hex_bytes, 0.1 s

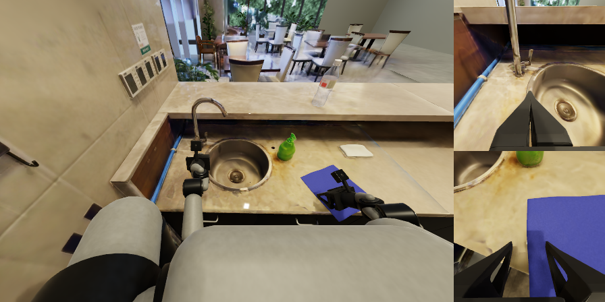R 428 580 302, -23 77 60, 94 2 34, 59. L -127 515 478, -1 34 94, 100 1 1, 0. Base. Camera 629, 0 72 70, 100 0 0

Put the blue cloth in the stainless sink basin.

7EE8048398008008005B38147EE7697D281E80DFFF800800800
